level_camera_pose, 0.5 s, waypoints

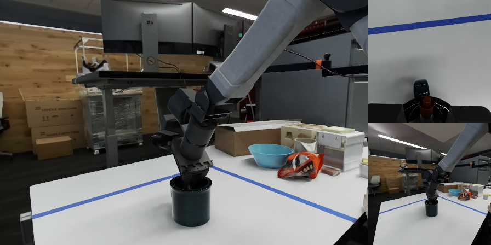R 5 237 526, -26 79 56, 91 -1 42, 14. Camera 311, 0 14 99, 100 2 0
R501559382474579556591499542014

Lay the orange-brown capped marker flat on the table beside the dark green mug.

R500536384473578557590500543000
